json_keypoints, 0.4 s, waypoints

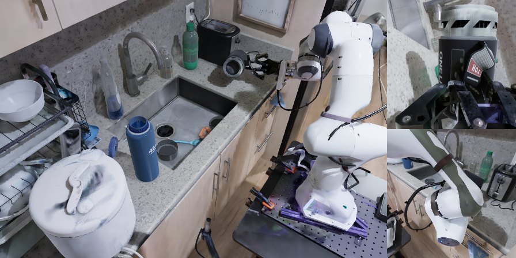R 526 -430 276, 93 38 -1, 12 -26 96, 30. Camera 49 772 1095, 39 -58 -71, -83 -56 0
{"arm": {"points": [414.8, -475.2, 277.9, 522.9, -423.2, 252.5, 528.9, -436.3, 300.0]}}

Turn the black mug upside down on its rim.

{"arm": {"points": [422.4, -461.6, 272.4, 535.4, -420.7, 279.1, 539.2, -437.7, 288.8]}}
